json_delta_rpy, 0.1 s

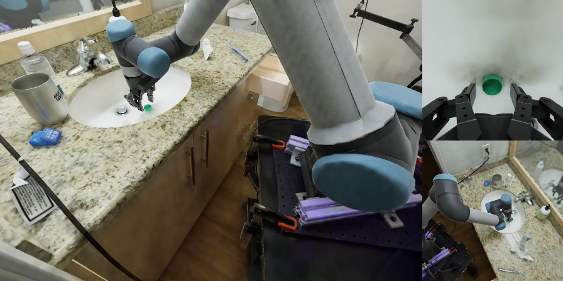R 625 -278 -114, 1 -18 -98, 38 91 -16, 49. Camera 297 349 372, 7 -69 -72, -99 -13 4

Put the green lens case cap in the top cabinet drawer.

{"arm": {"position": {"x": 0.1, "y": 0.0, "z": -0.4}}}
